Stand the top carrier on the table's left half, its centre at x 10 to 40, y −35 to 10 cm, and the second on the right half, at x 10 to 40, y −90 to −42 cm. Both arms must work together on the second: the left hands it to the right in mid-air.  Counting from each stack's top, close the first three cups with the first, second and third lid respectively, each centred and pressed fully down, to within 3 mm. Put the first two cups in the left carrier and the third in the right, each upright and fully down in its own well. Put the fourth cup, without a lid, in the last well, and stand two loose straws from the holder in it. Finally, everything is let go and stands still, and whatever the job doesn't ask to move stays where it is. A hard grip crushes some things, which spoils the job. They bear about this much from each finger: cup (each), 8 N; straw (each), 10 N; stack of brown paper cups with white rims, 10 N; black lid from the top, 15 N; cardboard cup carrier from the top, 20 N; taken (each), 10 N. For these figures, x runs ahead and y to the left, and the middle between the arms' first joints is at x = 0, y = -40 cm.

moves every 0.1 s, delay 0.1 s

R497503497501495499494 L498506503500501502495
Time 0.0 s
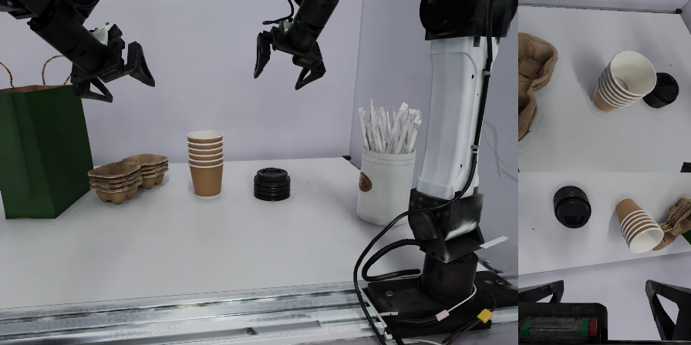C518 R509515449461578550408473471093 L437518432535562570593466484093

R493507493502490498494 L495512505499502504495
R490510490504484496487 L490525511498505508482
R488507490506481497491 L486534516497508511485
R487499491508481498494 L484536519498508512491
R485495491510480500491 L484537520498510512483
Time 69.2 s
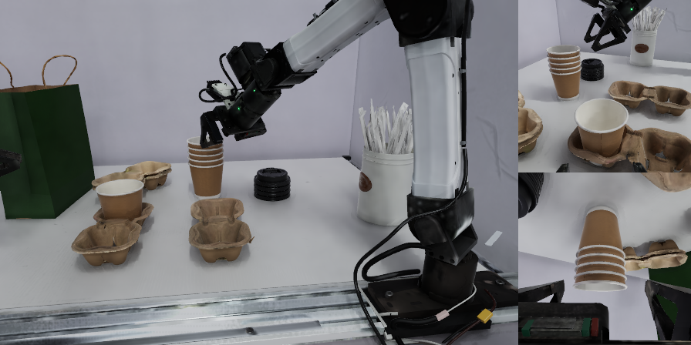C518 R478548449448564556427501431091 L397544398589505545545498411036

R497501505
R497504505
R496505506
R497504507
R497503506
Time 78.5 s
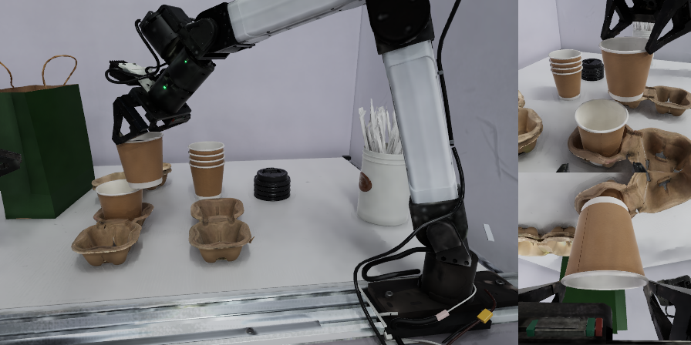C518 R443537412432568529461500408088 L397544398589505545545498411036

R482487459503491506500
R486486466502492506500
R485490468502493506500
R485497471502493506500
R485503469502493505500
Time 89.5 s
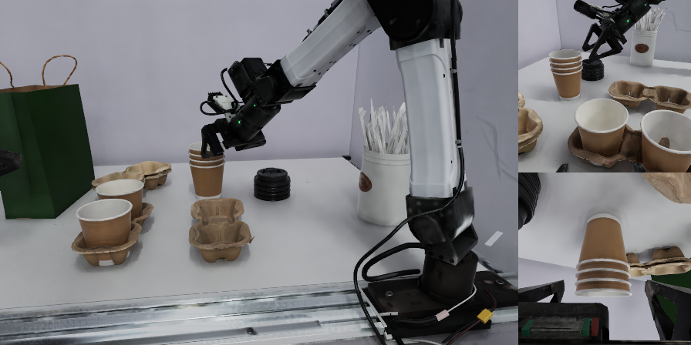C518 R478554451447563557427501431091 L397544398589505545545498411036

hold
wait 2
R496500506
R491501512
R486503518
R484507519
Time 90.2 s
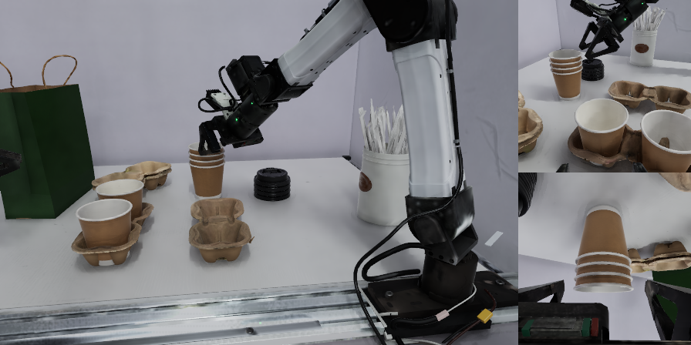C518 R476553454446562557427500432091 L397544398589505545545498411036

R490508512
R491507510
R492505508
R491503510
R495506506498500498500
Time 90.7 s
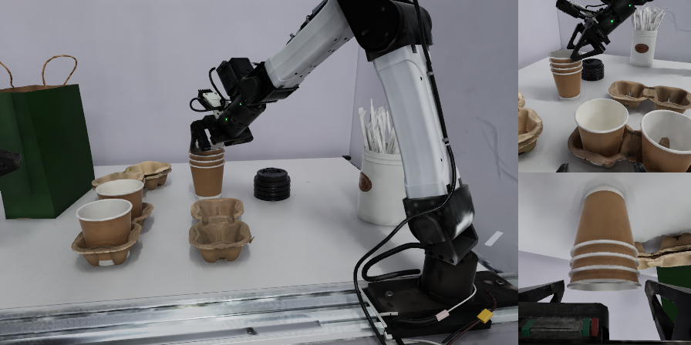C518 R470553461446561558427500432091 L397544398589505545545498411036

R498508503497500497500
R499508501497500497500
R497507503497500497500
R497507503497500497500
R498506502497500497500
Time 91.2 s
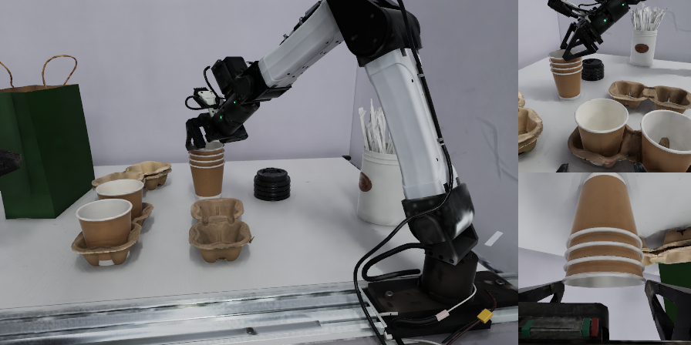C518 R467553464446560558427500432091 L397544398589505545545498411036

R500504500497499497500
R502504498497499497500
R503505497497500497500
R503507496497500497500
R503508496497499497500
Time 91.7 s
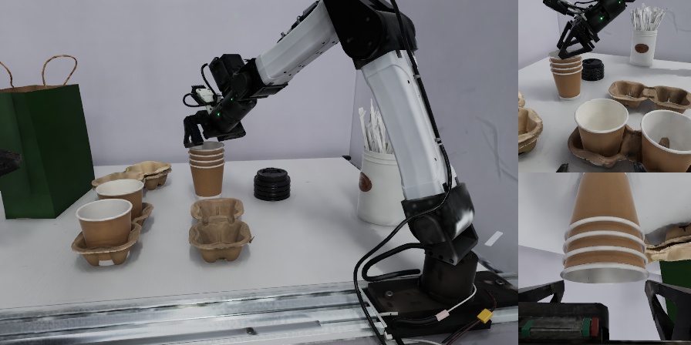C518 R466552465446561558427500432091 L397544398589505545545498411036

R503507497498499498500
R503507497498499498500
R502506497
R501506497
R501505497
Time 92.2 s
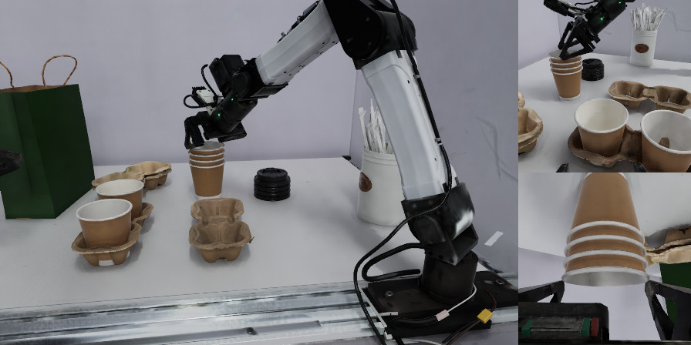C518 R466553465447562558427500432091 L397544398589505545545498411036

R500503498
R500502499
R500502499
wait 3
R501501500500500499493
R501501500500500499493
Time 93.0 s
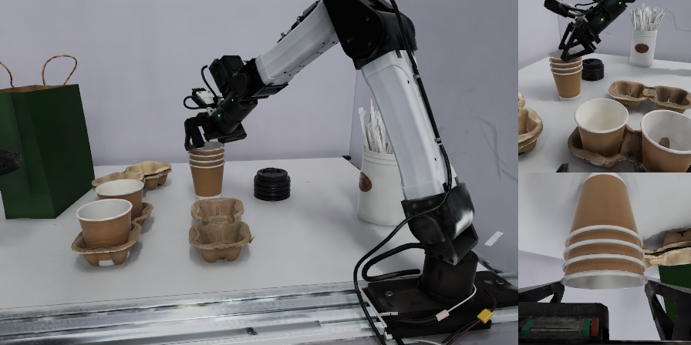C518 R466553464447563557427500431091 L397544398589505545545498411036

R501502500500500499495
R500501500
hold
hold
R501501500500501500507
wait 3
R501497499499500499500
R502492498
R502480498
R501469498
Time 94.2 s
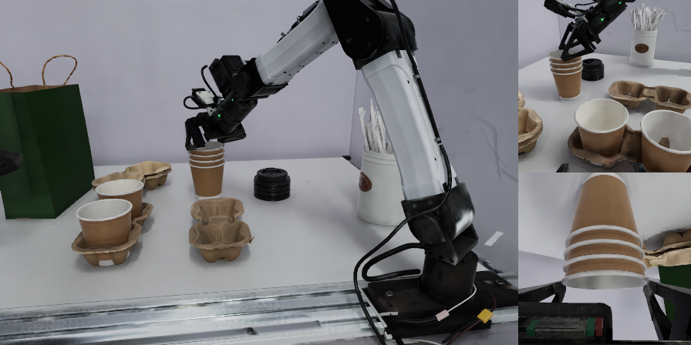C518 R467553464447563556427500431088 L397544398589505545545498411036

R501454499
R500442500
R500436500502500502500
R501433498503500503500
R502433495502500503500
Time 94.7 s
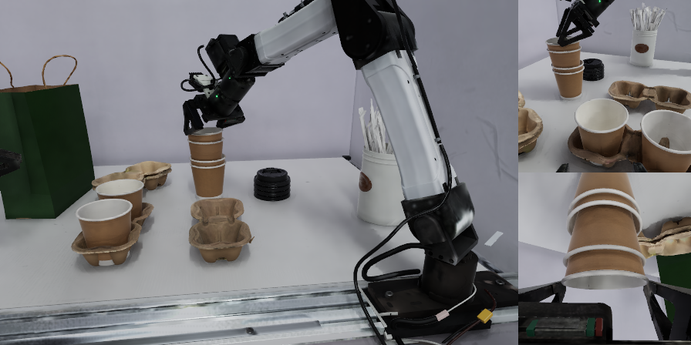C518 R466543465448566555427500431088 L397544398589505545545498411036

R504440494502500502500
R507449481502498502500
R511459469502497502500
R515471456502495502500
R514474448503493503500
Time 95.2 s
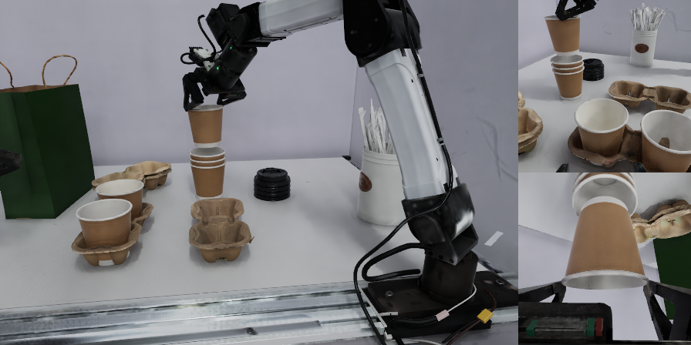C518 R468530462449566554428500431088 L397544398589505545545498411036

R510476445504492504500
R503475460505494505500
R502476464505494506500
R502478463505494506500
R506483455504493505500
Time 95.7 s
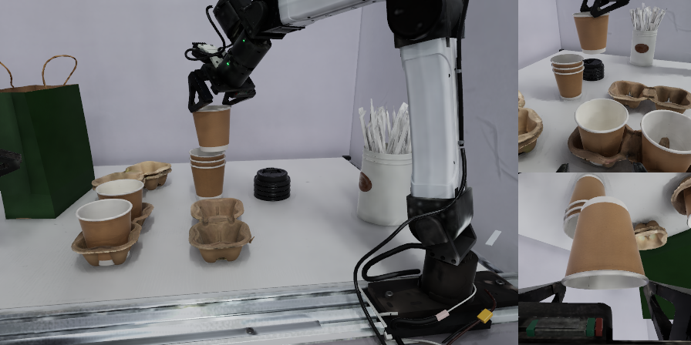C518 R473529445446568550432501427088 L397544398589505545545498411036

R504479462505494506500
R503481464505494507500
R503488465505494507500
R505498459504494506500
R503508464504494506500
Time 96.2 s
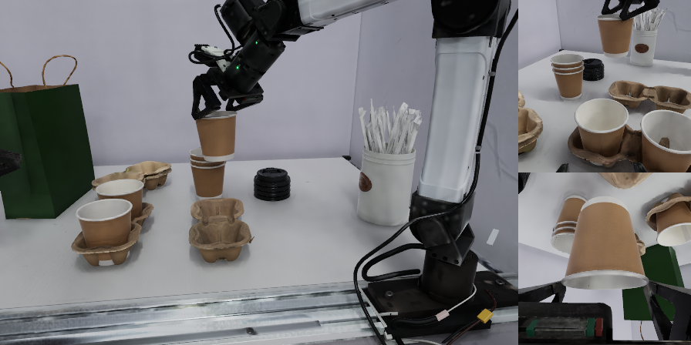C518 R477531431443568546438501422088 L397544398589505545545498411036

R500513474505496507500
R498517484505498508500
R495509491505499508500
R493503496505499508500
R491496501506500509500
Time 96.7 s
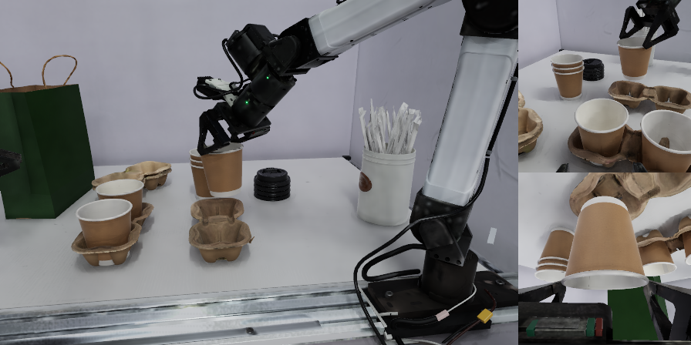C518 R480545420442570541442501418088 L397544398589505545545498411036

R492497502506500509500
R493500501505500508500
R493499501504500507500
R493497502504500507500
R493497502503500506500
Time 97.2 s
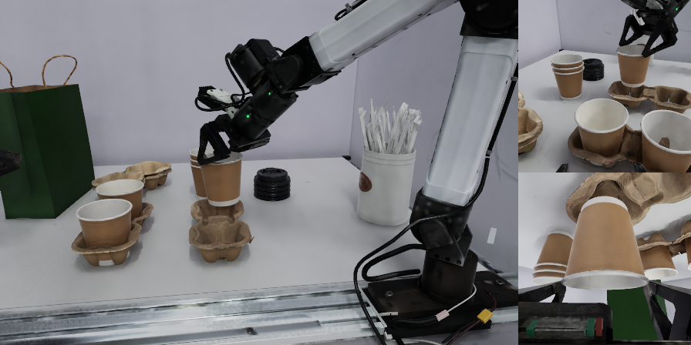C518 R479549420440567543442501418088 L397544398589505545545498411036

R494500501503500505500
R494502500502500504500
R495503500502500504500
R495500500502500504500
R495497500502500504500
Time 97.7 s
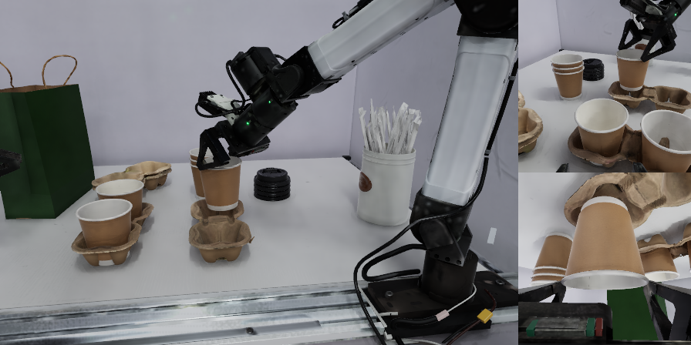C518 R479552421439566544442501418088 L397544398589505545545498411036

R494494500502500504500
R495493500502500504500
R495494500502500504500
R495494500502500504500
R496494500501500503500
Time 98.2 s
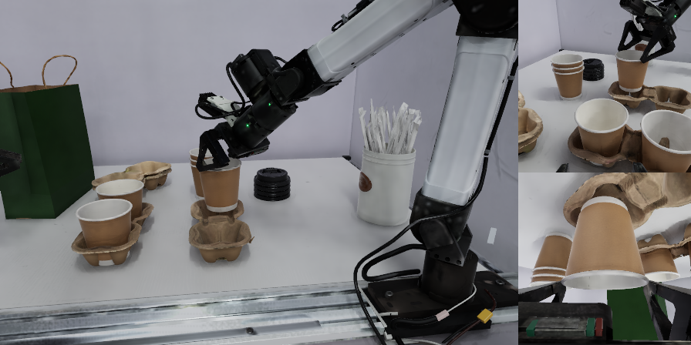C518 R479552421438565544442501418088 L397544398589505545545498411036

R497495499
R498496499
R499497499
R499497500
R500497501
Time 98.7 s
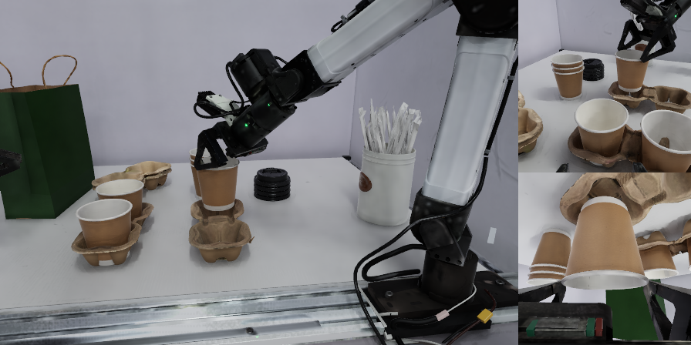C518 R478551421437564544443500418088 L397544398589505545545498411036

R500498500
R500498500
R500498500
R500498500
R500498501
R500498501
R500498500
R500498500
R499503501
R498509502
R499516502
R499523501
R501530500
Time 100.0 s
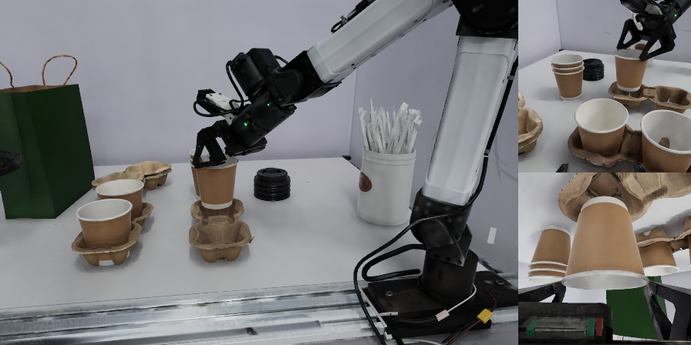C518 R477551421436562545443500418088 L397544398589505545545498411036

R501528500
R500523501
R499518501
R500519501
R501521500
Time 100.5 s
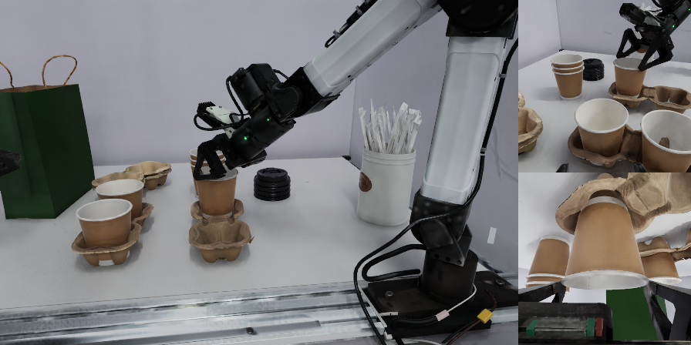C518 R477557421436562545443500418088 L397544398589505545545498411036

R502519499
R502518499
R502517499
R502516500
R502515499
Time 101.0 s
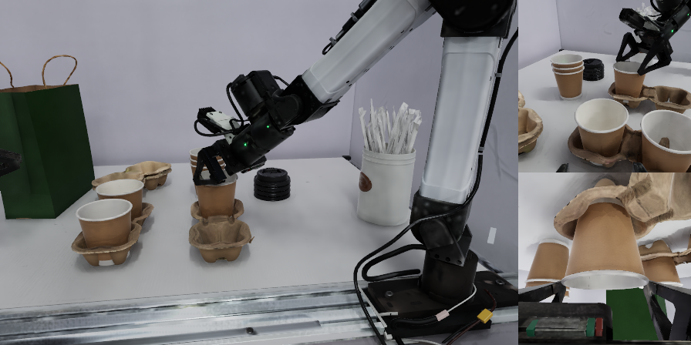C518 R477559421436562545443500418088 L397544398589505545545498411036

R502514499
R503513499
R503513499
R503512499
R502508499
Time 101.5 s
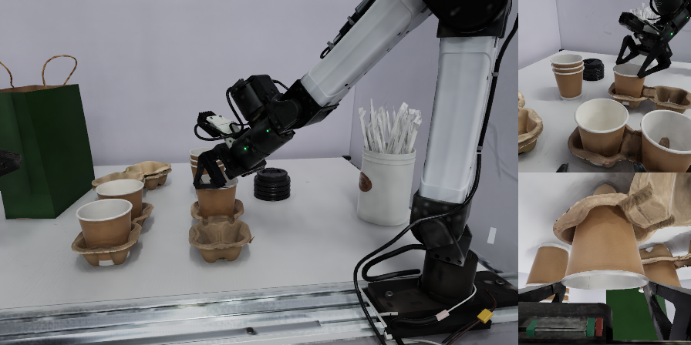C518 R477562421436563545443500418088 L397544398589505545545498411036

R501502500
hold
hold
hold
R500499501501500500514
hold
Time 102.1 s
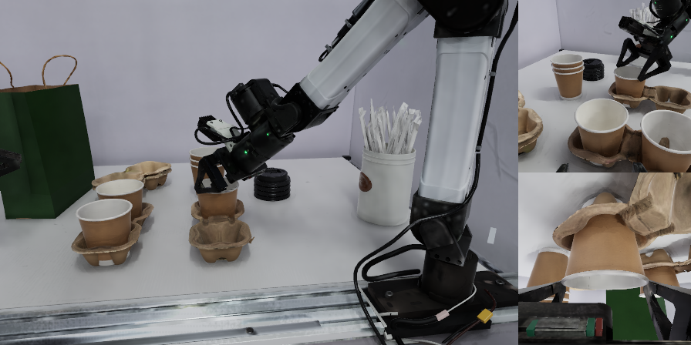C518 R477563421437563544443500418088 L397544398589505545545498411036

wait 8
R500494500501500501500
R500488500502500503500
R500475501503501505500
R500461501505501508500
R500454506504502507500
